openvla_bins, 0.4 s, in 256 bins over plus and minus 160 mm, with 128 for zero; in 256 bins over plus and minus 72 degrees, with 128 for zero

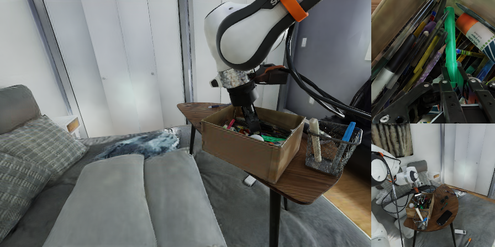R 211 34 530, 41 85 34, -17 44 -88, 16. Camera 332, -6 -90 -43

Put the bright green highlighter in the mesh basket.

118 92 112 134 112 161 0
